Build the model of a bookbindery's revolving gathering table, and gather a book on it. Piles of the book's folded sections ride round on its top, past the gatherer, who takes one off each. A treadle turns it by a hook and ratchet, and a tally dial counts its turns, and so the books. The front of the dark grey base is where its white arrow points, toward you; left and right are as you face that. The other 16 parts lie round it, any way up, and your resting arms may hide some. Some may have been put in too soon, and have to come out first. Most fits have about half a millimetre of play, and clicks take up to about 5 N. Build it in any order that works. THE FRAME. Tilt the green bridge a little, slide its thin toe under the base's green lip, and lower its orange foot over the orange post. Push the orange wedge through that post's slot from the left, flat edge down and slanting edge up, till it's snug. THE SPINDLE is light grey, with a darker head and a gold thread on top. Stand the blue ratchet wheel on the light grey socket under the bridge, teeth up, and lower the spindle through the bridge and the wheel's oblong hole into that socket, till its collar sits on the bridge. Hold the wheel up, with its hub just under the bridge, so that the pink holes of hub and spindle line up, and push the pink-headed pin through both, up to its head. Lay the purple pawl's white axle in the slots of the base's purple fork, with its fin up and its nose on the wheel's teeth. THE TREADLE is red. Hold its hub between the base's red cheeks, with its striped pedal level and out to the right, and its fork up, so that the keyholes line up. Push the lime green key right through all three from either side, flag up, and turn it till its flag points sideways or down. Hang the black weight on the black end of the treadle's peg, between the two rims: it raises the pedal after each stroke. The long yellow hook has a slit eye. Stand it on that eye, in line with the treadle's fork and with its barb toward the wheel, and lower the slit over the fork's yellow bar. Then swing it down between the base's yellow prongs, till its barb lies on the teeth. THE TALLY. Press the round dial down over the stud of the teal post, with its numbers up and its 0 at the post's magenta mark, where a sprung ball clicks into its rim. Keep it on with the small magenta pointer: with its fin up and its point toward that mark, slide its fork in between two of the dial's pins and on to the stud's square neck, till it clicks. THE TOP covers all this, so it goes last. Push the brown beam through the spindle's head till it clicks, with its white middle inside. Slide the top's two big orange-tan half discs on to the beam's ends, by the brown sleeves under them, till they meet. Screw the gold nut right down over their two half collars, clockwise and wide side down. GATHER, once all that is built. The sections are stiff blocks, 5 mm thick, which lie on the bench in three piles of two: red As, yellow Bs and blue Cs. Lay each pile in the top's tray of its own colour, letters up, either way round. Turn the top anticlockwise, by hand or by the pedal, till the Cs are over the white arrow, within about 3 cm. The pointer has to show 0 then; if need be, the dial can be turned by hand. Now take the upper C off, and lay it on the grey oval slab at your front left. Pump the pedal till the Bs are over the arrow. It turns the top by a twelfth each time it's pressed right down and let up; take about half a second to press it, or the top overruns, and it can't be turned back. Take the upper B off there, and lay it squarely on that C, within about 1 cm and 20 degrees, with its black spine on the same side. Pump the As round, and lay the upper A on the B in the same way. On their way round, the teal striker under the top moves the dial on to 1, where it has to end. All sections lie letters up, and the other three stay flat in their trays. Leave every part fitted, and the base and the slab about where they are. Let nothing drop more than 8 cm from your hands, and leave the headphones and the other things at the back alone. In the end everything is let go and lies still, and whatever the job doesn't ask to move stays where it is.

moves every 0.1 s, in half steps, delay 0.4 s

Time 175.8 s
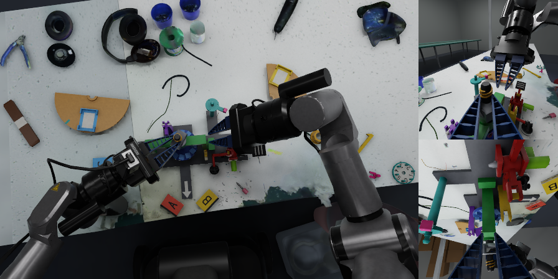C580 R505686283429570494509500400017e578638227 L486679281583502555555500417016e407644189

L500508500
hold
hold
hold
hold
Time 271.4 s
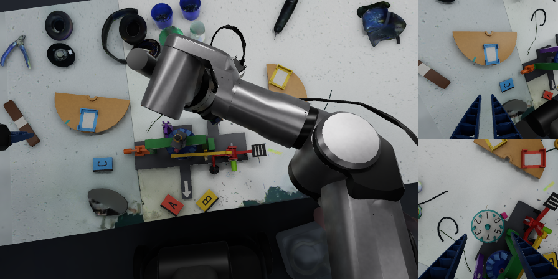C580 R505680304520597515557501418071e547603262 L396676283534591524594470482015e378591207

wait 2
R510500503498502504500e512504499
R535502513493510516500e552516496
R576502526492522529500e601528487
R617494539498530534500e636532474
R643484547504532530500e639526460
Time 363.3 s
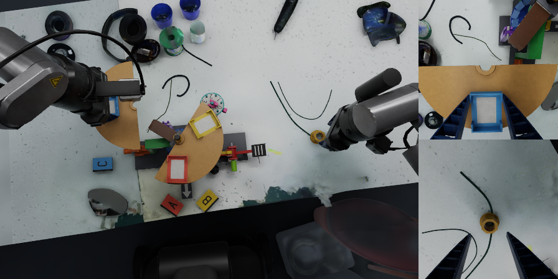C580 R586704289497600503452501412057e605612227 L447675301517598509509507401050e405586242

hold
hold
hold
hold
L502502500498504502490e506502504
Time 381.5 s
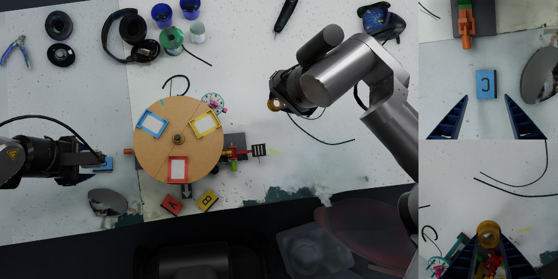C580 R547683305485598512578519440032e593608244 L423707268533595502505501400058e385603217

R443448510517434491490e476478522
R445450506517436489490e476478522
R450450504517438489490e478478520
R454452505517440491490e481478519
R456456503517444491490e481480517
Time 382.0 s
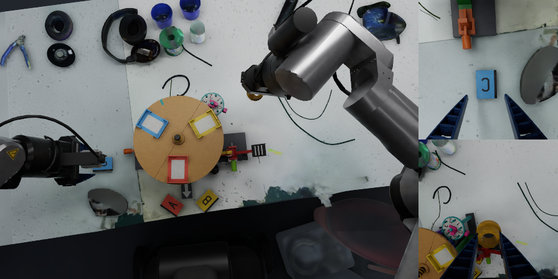C580 R533670308483597516599517501032e588604250 L423707268533595502505501400058e385603217

R460458501515450489490e481480517
R462462501513452489490e479480514
R466464501513456491490e483482513
R470468500513462491490e485484511
R474472498511466491490e487484509
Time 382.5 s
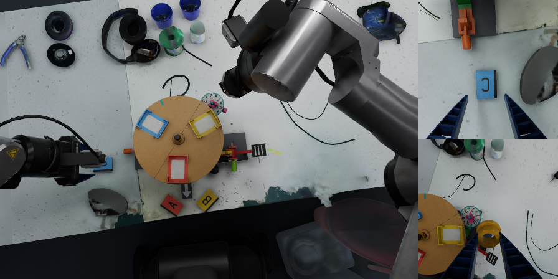C580 R522659309483596521584504554032e583598255 L423707268533595502505501400057e385603217

R478476498509470493490e487486507
R482482499506478494490e492490505
R486486499504484496490e492494503
R490492499504490498490e494496504
R492496499e498498502
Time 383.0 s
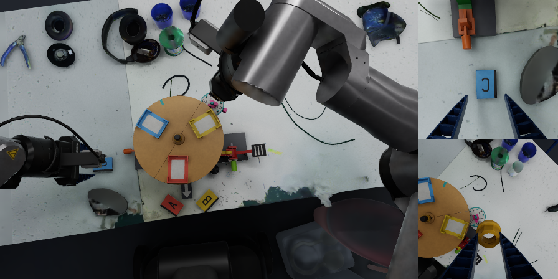C580 R515651309483596524559490580032e579594258 L423707268533595502505501400057e385603217

R496496502
R498496502
hold
hold
hold
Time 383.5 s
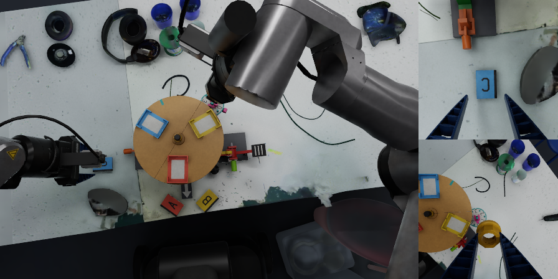C580 R513649308483595525551487585032e578593258 L423707268533595502505501400057e385603217

R498502500500496498490e496500502
R490508493498488496490e488502505
R477518484497476492490e477506508
R466526473495466490490e467510510
R458530465495456488490e461512511
R453534460495448484490e455512513
R449538456493442483490e447512512
R449538452493438483490e445514510
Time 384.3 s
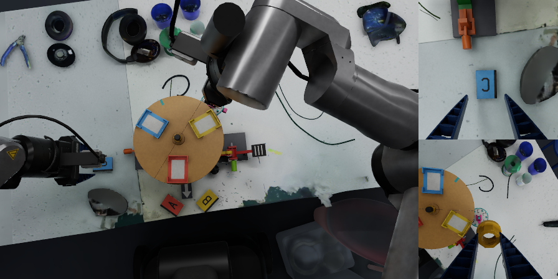C580 R510651307484596523539485591032e575594259 L423707268533595502505501400057e385603217

R452536448493438483490e443514508
R452534448493438483490e443512506
R456532449493440485490e444510504
R461528451495444486490e450508502
R467524457495450488490e454506501
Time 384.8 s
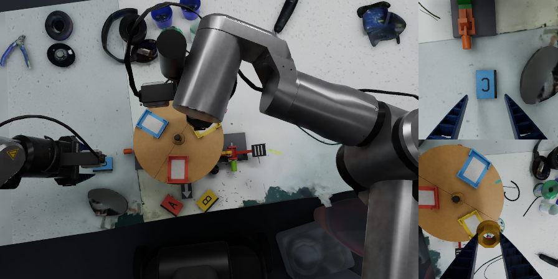C580 R498660296489599511486488598032e563597262 L423707268533595502505501400057e385603217

R473518464495458490490e462506499
R482514473497470492490e472504498
R489508483498482496490e484502499
R497504492498494498490e494502500
hold
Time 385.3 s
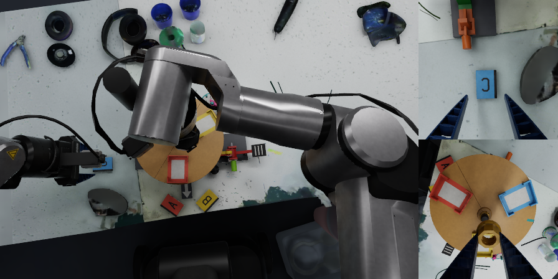C580 R489667285498600503438496579032e551599263 L423707268533595502505501400057e385603217

hold
hold
hold
hold
hold
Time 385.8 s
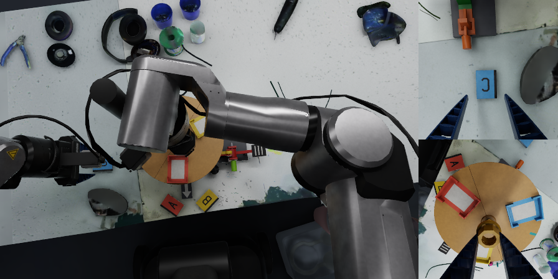C580 R487669282501600502430499572032e548600262 L423707268533595502505501400057e385603217

hold
R500504502
R500508502
R500510502
R500510500e504480504
R500512500e504476506
R505508508
R504508504
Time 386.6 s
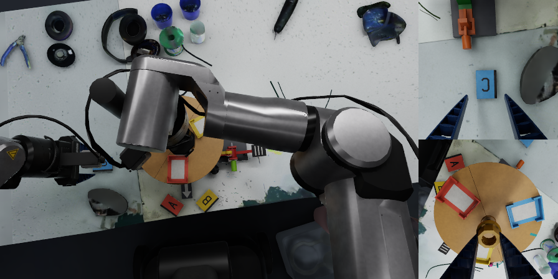C580 R487669282501600502430500572032e547600262 L423707268533595502505501400057e385603217

R502508502
R502510502
R502512502e502492502
R500512500e502490502
R504506504
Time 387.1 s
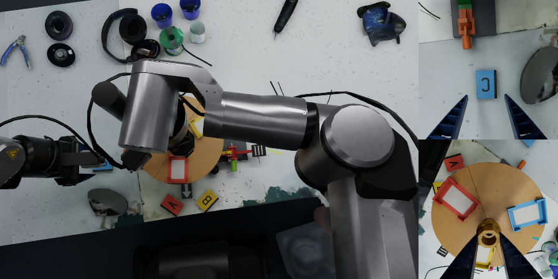C580 R487672282501600501430500571032e547597263 L423707268533595502505501400057e385603217

R502504504
R502502502
hold
hold
hold
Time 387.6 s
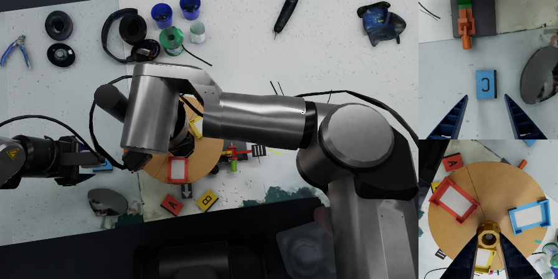C580 R486674282501600501430500571032e547596263 L423707268533595502505501400057e385603217

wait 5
R502506502
R502510502
R502510500
R502510500
R502510500
R502510500
R502510500
R502510500
R502510500
R502510500
R502510500
R502510498
R502510498
R502510500
R502510500
R502510498
R502506498
R502502498
R502502500500544500490
R502504500500588500490
R502504498498600500490
R500504496498600500490
R500506496500600500490
R500506496500600500490
R500506498498600500490
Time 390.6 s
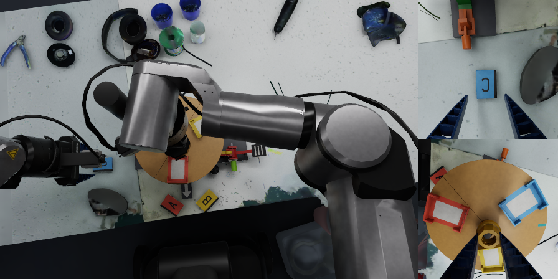C580 R487674283501600502467499594032e547597263 L423707268533595502505501400057e385603217

R500506498498600500490
R500506498500602500490
R500508498500602500490e504500500
R502508500500600500490e506498500
R502508502500600500490
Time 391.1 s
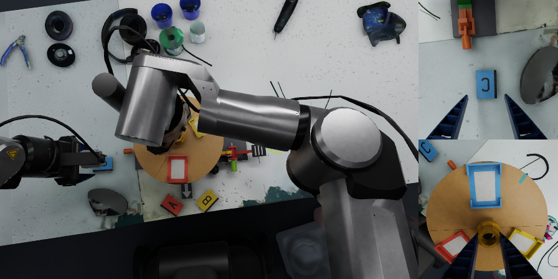C580 R487674282502600500551499586032e545599262 L423707268533595502505501400057e385603217

R502510500500600500490
R504510500500600500490
R504510500500600500490
R504510500500602500490
R504508502500602500490
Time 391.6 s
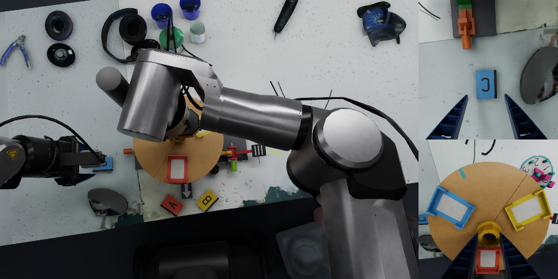C580 R486674282500600499600500496032e546600262 L423707268533595502505501400057e385603217

R506510500498600500490e514502501
R504502500500600500490e514496501
R506500504500600498490
R504502502500600500490
R504502500500600500490
